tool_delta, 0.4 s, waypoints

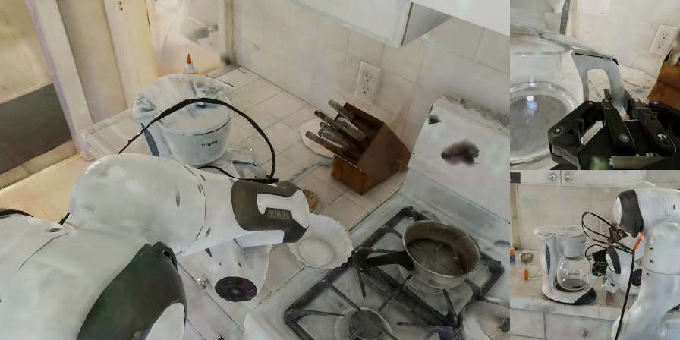R 20 693 716, 13 23 96, 98 -16 -10, 22. Camera 816, 0 68 74, 100 0 0

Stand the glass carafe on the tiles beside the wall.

R494500479494497500478
